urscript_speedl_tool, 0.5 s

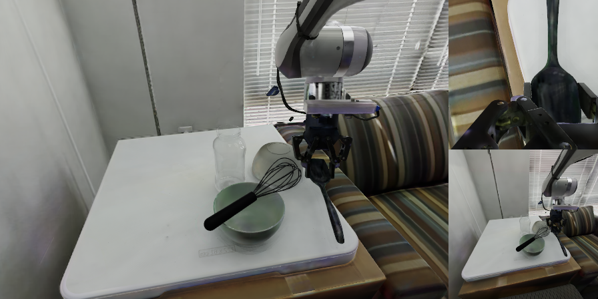R 220 386 512, -3 91 -41, -100 0 9, 54. Camera 448, -2 51 86, 100 4 0

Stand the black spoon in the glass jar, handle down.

speedl(in_tool([0.025, 0.037, -0.126, -0.17, -0.26, -0.47]), a=5)
rq_move(214)
